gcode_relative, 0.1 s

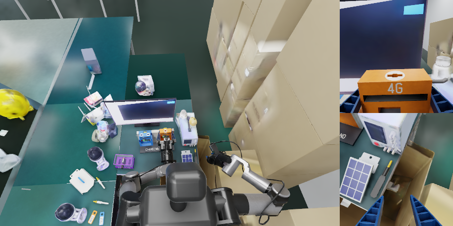R 361 -278 172, 53 25 -81, 42 -91 0, 41. L 541 39 233, 99 3 12, 3 -100 -1, 84. Camera -94 36 1450, 55 -3 -83, -5 -100 0

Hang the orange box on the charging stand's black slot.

T1 G91 G1 X0.0 Y0.0 Z0.0 A0.0 B0.0 C0.0 S42.2
T2 G91 G1 X0.1 Y0.1 Z-3.1 A0.0 B0.0 C0.0 S66.2
